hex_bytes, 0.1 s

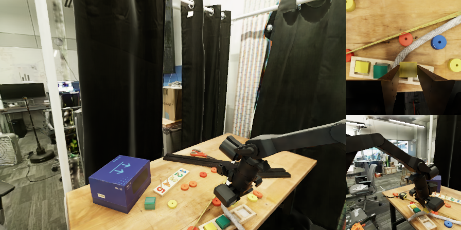R 200 437 483, -17 95 26, 83 0 55, 29. Camera 505, -1 25 97, 100 3 0

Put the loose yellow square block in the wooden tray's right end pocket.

79E8827ED7D8802871B87
